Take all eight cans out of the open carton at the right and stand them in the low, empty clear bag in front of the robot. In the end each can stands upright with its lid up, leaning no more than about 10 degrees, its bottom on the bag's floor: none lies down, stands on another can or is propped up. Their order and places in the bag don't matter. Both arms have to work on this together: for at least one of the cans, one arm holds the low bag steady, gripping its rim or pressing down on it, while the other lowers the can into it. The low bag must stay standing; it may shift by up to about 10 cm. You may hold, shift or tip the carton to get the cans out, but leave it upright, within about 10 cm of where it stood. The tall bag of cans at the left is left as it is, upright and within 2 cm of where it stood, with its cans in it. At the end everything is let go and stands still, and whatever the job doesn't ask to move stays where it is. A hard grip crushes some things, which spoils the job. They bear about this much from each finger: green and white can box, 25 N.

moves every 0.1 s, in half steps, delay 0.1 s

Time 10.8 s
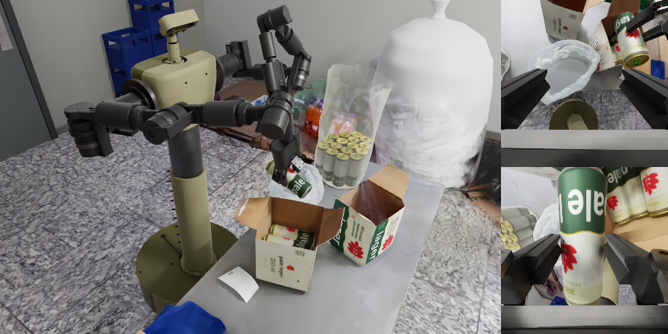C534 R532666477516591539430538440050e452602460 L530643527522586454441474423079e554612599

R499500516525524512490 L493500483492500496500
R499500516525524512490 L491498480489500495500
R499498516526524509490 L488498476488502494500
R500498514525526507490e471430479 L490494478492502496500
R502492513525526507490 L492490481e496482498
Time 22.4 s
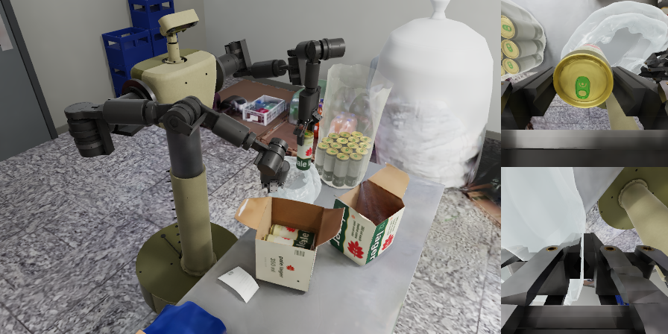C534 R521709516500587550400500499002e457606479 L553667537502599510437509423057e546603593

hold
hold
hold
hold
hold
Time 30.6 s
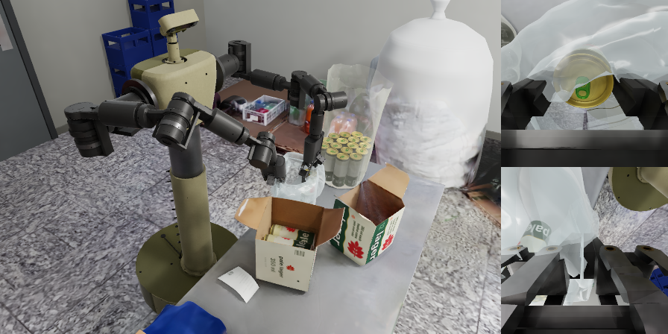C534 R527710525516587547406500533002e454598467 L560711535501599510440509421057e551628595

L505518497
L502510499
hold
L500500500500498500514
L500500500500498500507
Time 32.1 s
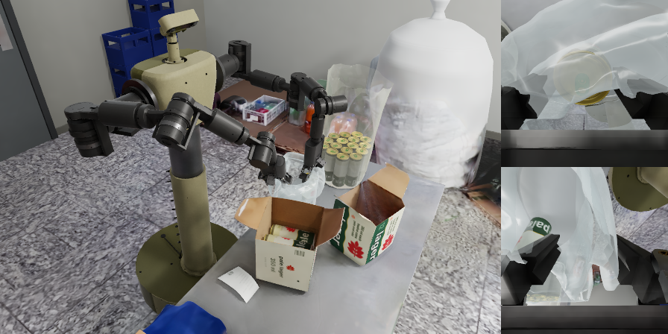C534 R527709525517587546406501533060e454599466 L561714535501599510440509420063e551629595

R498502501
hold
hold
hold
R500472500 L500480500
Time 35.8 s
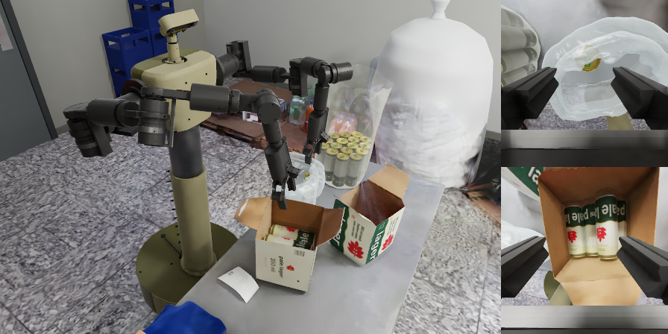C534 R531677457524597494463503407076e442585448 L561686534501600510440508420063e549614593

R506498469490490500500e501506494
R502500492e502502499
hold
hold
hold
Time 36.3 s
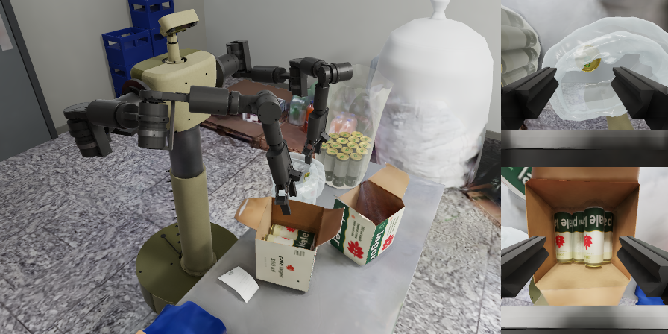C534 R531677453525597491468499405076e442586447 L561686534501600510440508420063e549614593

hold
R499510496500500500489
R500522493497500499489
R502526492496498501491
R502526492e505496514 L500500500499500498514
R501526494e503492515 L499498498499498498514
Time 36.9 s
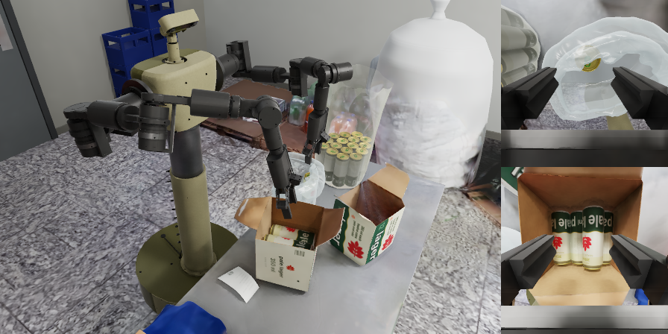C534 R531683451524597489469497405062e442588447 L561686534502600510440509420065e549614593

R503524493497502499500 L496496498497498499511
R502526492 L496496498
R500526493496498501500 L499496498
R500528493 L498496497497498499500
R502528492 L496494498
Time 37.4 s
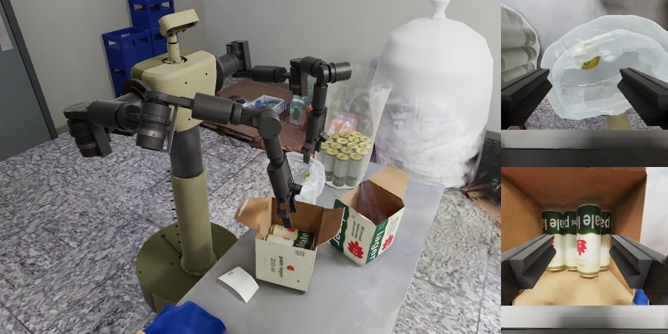C534 R532689449525596487469495405062e444589448 L560685534501600509441508419075e550613594

R501524494497500499500 L497494499
R501524494 L498496497497498499500
R502524492496500501500 L498496497
R500526493 L498496497497496499500
R501528494498500501500 L496496498
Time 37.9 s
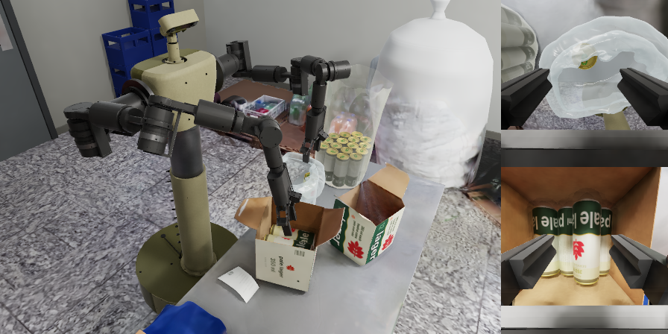C534 R532696448524596485469493405062e445592448 L559684533501600507443506418075e550613595

R502528492497500502500 L496496498
R500526493 L496496498497498499500
R501526494497498499500 L496494498
R501524494 L499496498
R501524497
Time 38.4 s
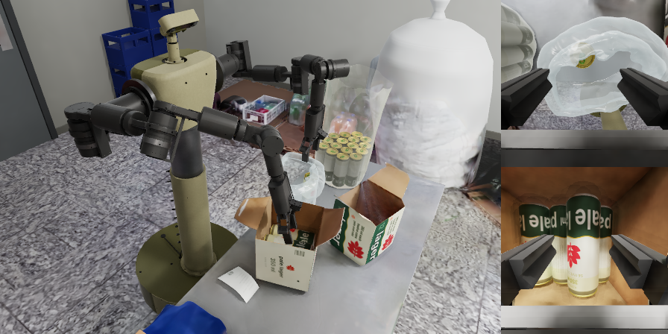C534 R532702446524596483469490405062e447595449 L558683533501600506443505418075e551613595

R501526497
R501528497
R500528500
R500528500498500501500
R501522497
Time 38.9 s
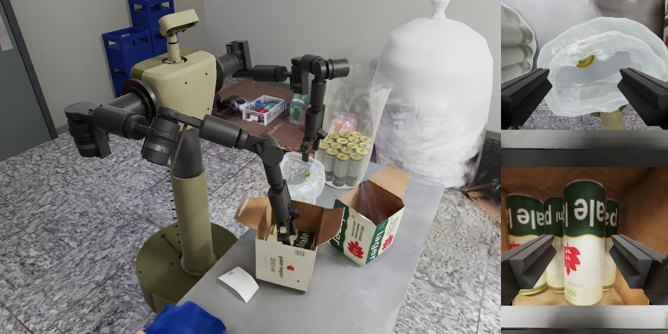C534 R532711446523596482470490405062e448600448 L558683533501600506444505418075e551612596

R500520500 L492490496494496499500
R500522500 L486482490491492497500
R500522500 L486478490489492498500
R500512500 L492488496494496499500
hold
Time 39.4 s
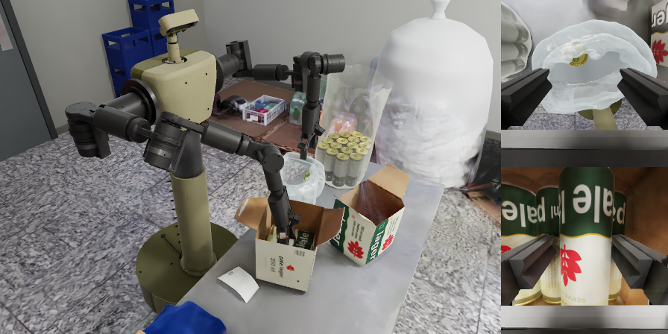C534 R532716446523596482470489405062e449603449 L556679531503600499448500414075e553612599

hold
R500500500499500498478
R500500500500500500478
R501500502500500500485
R501500502500500500486
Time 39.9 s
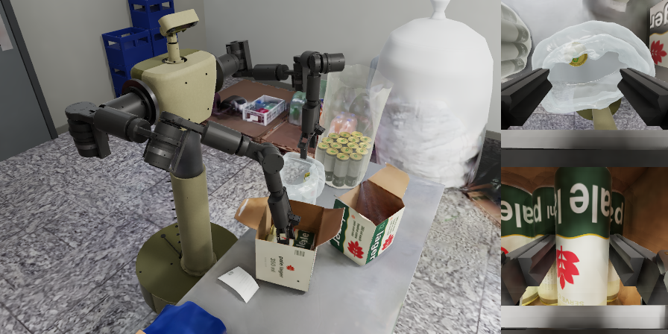C534 R532716445523595481469489405056e449603449 L556679531503600499448501414075e553611599

R502500499500500500486
R500500500500500500486
R498484501 L490486492493496500500
R499468503 L479472488487490499500
R501440502502500499490 L470460482482486498500
R503418501503500498490 L468454478479484498500
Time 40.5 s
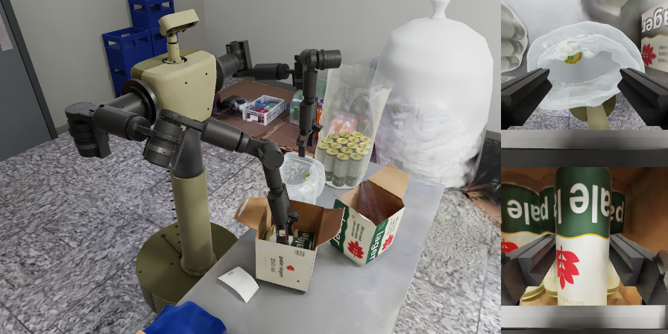C534 R531710447523596482470489405056e448599449 L551675529504600491455494411075e555610602

R503406498506502498490 L461446476476482497500
R503398501508502497490 L453440472473478497500
R501396502508500497490 L453436472471478496500
R501396502508500497490 L455436470471478496500e502466520
R501418519510506498490 L460444474475482495500
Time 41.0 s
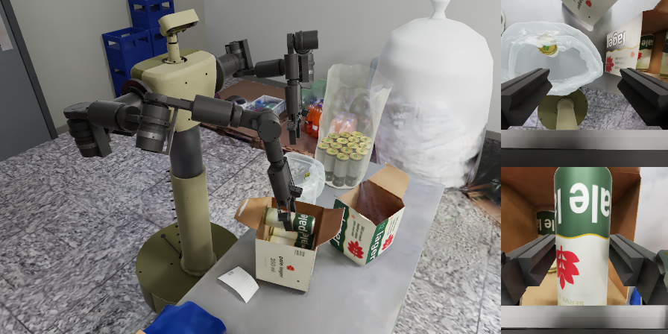C534 R532686447524596487470495405056e443588448 L541660522510595470472473408075e557605607

R501438536513512501490 L465448478478484496500
R500446563521518505490e512482542 L460444474475482495500
R502446587526524506490e517484552 L455438470472480495500
R502468562523522506490 L474464484483488497500
R502490530521518505490 L493492497
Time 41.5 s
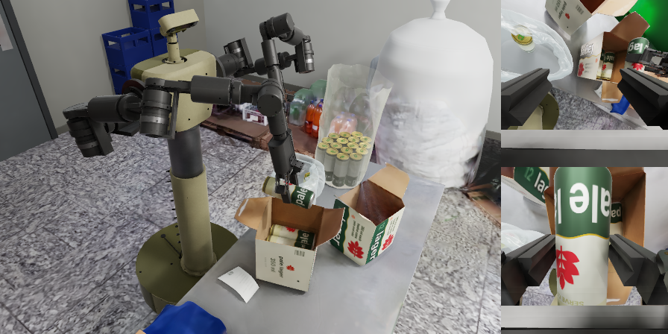C534 R532668463521598503454512412056e444584454 L529645515520585451487452413075e554596608

R499498523522522507490
R499500527525524507490
R499500530526524506490
R501500529526524506490
R501500529526524506490
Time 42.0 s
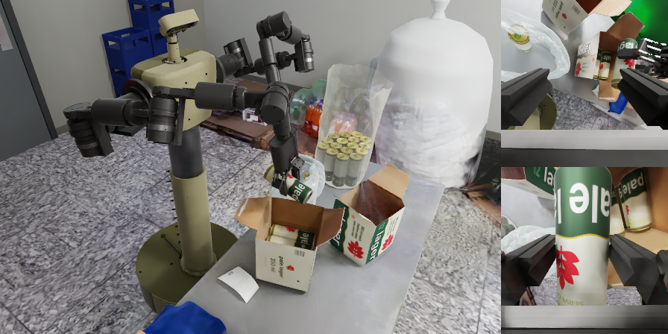C534 R532669468517597518436525427056e446588455 L529645515521584451487452413075e554595608

R499500527526526506490
R501500526526526506490
R501498526528524505490e492504481
R499498527528524505490e488500479
R502498523526526506490
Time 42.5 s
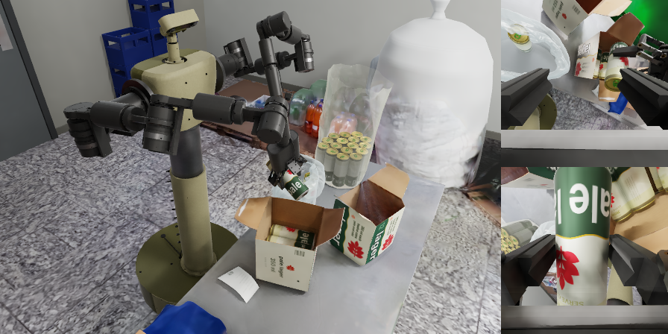C534 R531669477519590540418537456056e445591448 L529645515521584451487452413075e554595608

R503498525526526506490
R501498526526526506490
R503496525526524506490
R502494523526524506490
R502480538522522504490 L486478490490492500500
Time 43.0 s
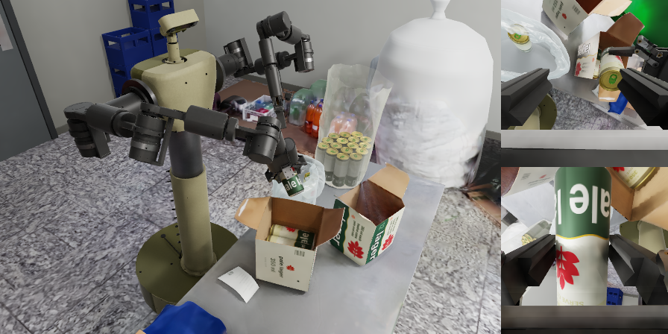C534 R532669484525579555408538487056e440592440 L529645515521584451487452413075e553594607

R502466555519518504490 L470458482481484496500
R502464552516514501490 L469458480482488495500
R502470542511512502490e488474504 L474464484485490496500
R503484518506506501490e496480508 L487480492492494498500
R502494503 L496496498
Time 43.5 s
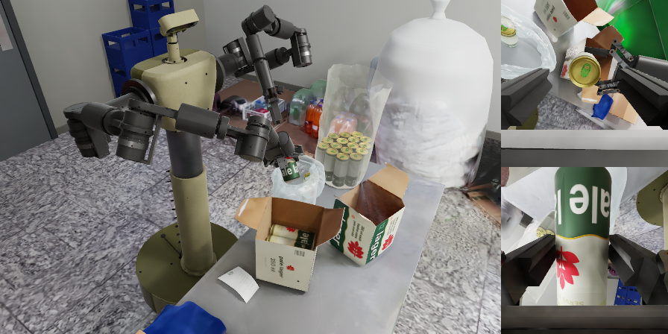C534 R532662495530573561407536503056e436588437 L524637512528577443496441419075e550589606

hold
hold
hold
R496478512
R491460526497500499490
R489454530
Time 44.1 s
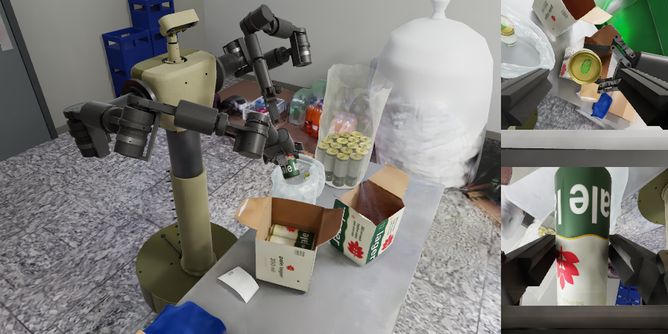C534 R531659496531573561407536504056e435586438 L523636511528576442496441420075e549589605

R488456528
R488456528
R486454532
R492474520
R499494506
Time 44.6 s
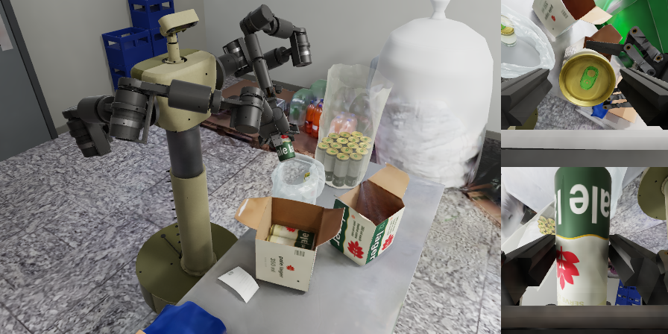C534 R527647505531573560407537503056e431577442 L523636511528576442496441420075e549589605

hold
hold
L500500500500500500465
L500500500500500500465
L500500500500500500475
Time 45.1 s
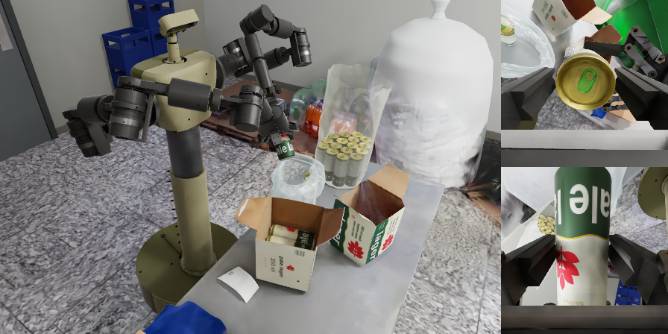C534 R528648505531574560407537503056e431577442 L523636511528576442496441420054e549589605

L501500502500500500488
L500500500500500500488
L500500500500500500488
R500500500500502500522
R500500500500500500523
R502498499499500498519
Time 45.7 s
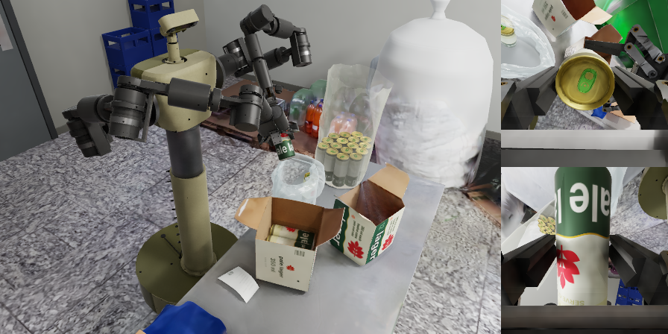C534 R528647505531573560407537503070e431577442 L523637512528577443496441419054e549589605

R500502500498500501507
hold
hold
hold
hold
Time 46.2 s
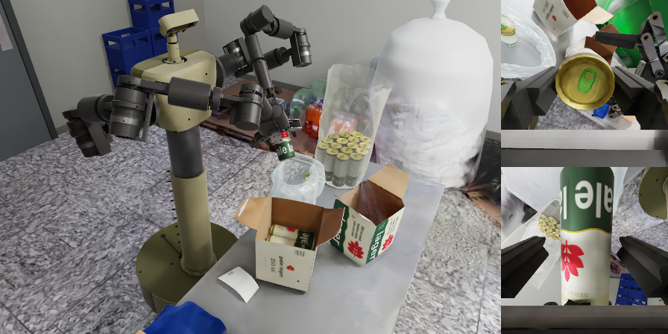C534 R528647505531573560407537503076e431577442 L523637512528577443496441419054e551591606

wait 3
L522514511507496503490e507508503
L574554546527486511490e521530510
L618600593550476523490e537554518
L621628635564474536490e543570526
L590628654564480543490e542574532
L554602640551486542490e533566530
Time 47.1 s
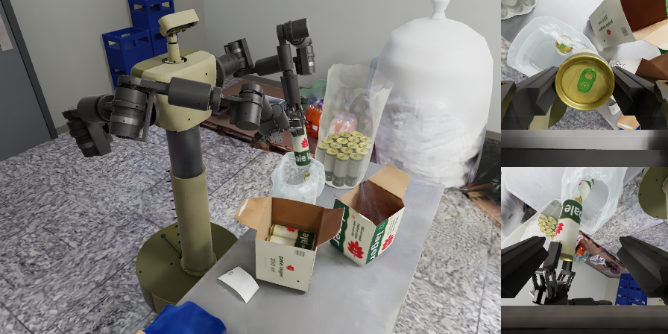C534 R528647505531573560407537503076e431577442 L549662539513598487520484403054e557601610

L522560592531492530490e520544522
L504522534511496512490e508518509
L499502506
hold
hold
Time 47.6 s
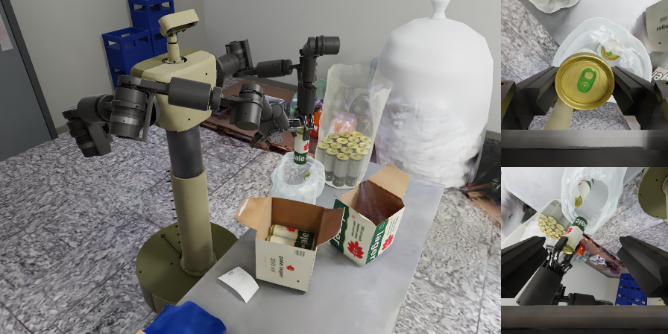C534 R528647505531573560407537503076e432577442 L552669551501600501525500403054e561609614

hold
R499506496496498498500e499500498
R499524481484488491500e503502501
R499548460470474484500e508506504
R499566442457464481500e514508510
R501576424447456480500e518512512
R504578407441450482500e521514512
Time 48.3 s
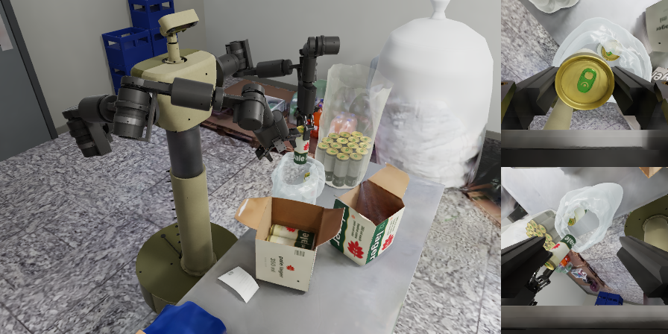C534 R528660492528586542418544465076e434578444 L552669551501600501525500403054e561609614

R505572394438446485500e522516514
R507562388440444488500e519514513
R508550389444446493500e519514513
R509536397446452496500e516514513
R508524409454458500500e515512511
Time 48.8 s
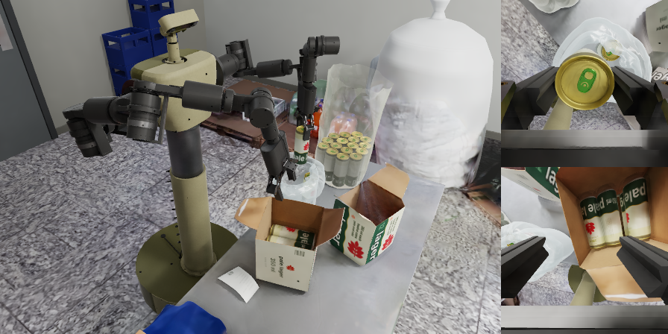C534 R530675462525597503455515412076e439582447 L552669551501600501525500403054e561609614

R508512431467468501500e511510509
R504506461481484501500e505504504
R501502484493496500500e501502502
hold
hold
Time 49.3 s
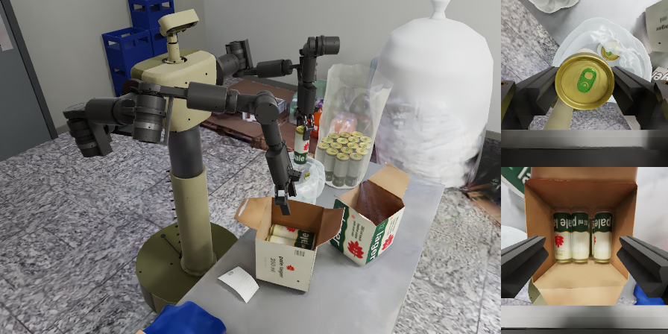C534 R531677453525596491469499405076e441583448 L552669551501600501525500403054e561609614

hold
hold
R500512500504500499480 L501510497
R502524499507498500480 L501518494
R501528497507500500485 L499522496
R500528500506500498500 L500526500
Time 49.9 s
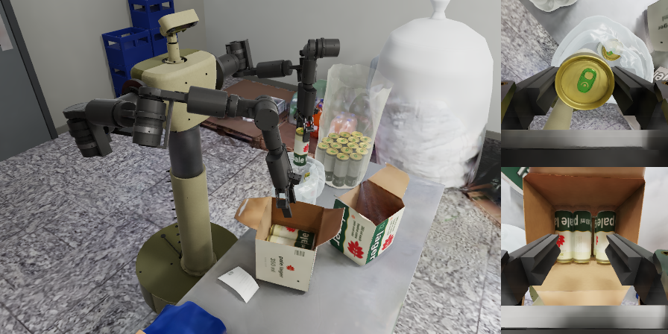C534 R531681452525597494469502405052e441585446 L552673550500600501525501403054e561610614

R502526499506500498500e497506492 L501526502
R501528497507500500500e498506494 L503526501
R502528496506500498500 L502526499
R502528496508500497500 L500526500
R501524497507500500500 L500524500
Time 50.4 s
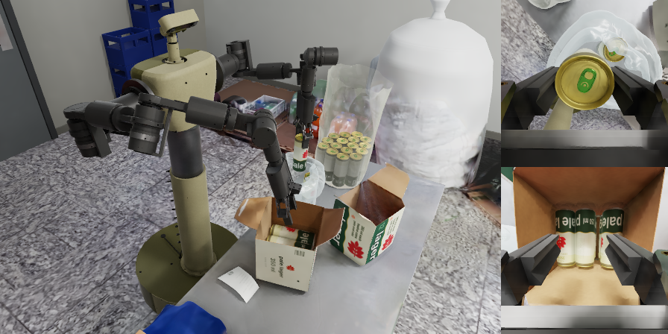C534 R532688452527596501470509405054e440589443 L552680550500600501525501403054e562615614

R501526497507500500500 L503524501
R500528500506500498500 L504524502
R501528497506500498500 L502524503
R501526497506500498500 L504526502
R501528497507500500500 L504526502
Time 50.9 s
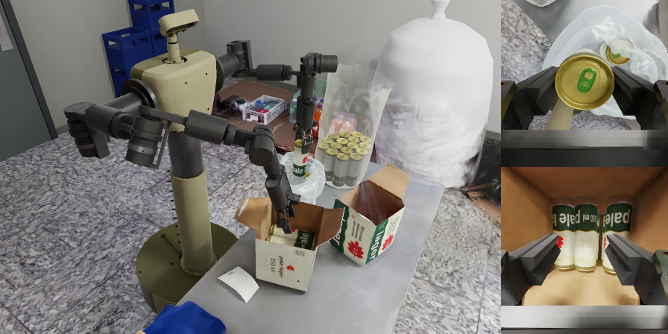C534 R532696452528596506470515406054e440594439 L553686550500600501525501403054e563618615

R502528499509500499500 L504526502
R502526499508502497500e500512493 L503522501
R501526497506500498500e501510497 L504522502
R501526497507500500500 L504526502
R502528499507500500500 L504526502500502500490
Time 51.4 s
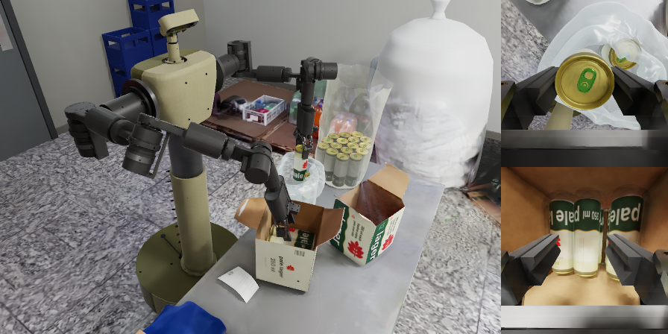C534 R532702452529595513471521407054e440598436 L553692551500600501525501403054e564622617

R500528500506500498500 L504526502
R500528500506500498500 L504526502
R501528497507500500500 L502526503
R500528500509500499500 L502526503
R502524499506500498500 L503522501
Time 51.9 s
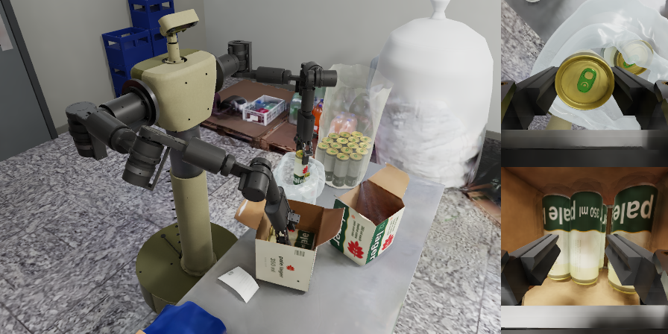C534 R532710452530593520472529408054e440606433 L554700552500600501524501403054e564626618

R501526502 L503522501
R502526506 L504524502
R503526508 L504526502
R503526508e510508510 L504526502
R502524506e510506510 L504522502
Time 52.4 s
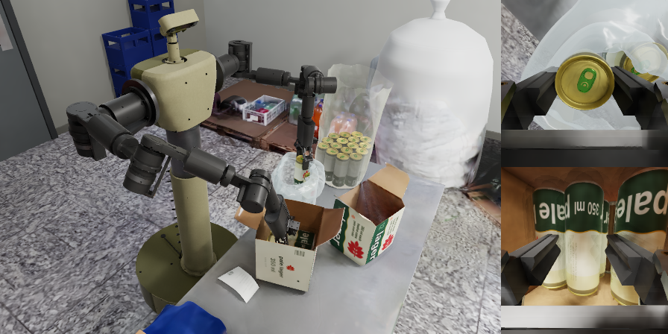C534 R533716452531593521472530409054e440610432 L555705552500600501524501403054e564630619

R502520506 L507522500
R503520508 L512524499
R502522506 L512526499
R501516504 L509518499
R501506502 L506514501
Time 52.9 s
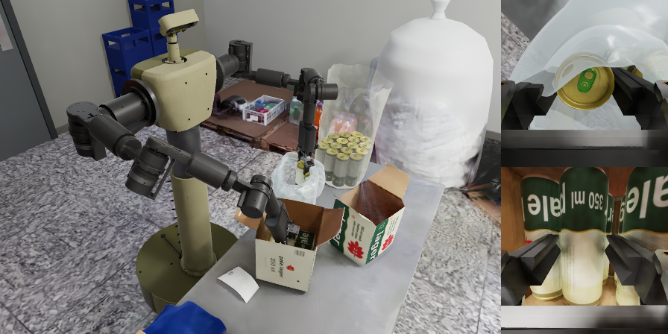C534 R533722454531593521472530409054e442613434 L557712552500600501524501403054e564633620

L506518501
L504512499
hold
R500500500500500500487 L500500500500500500514
R500500500500500500487 L500500500500500500510
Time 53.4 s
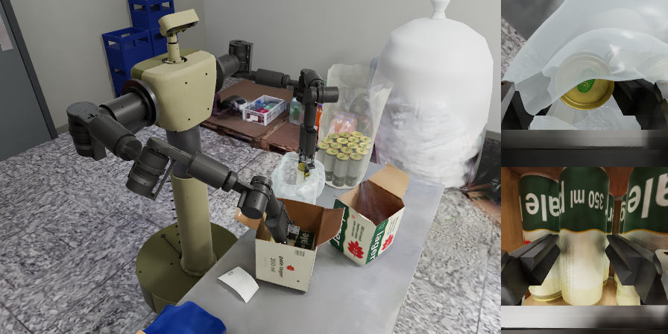C534 R534722454531593521472530409053e442613434 L558714552500600501524501403054e564634620

R500500500500500500489 L500500500500500500508
R500500500500500500489
R500500500500500500489
hold
R500484500 L500478500
R500470500 L502458499
R499454498 L499432498
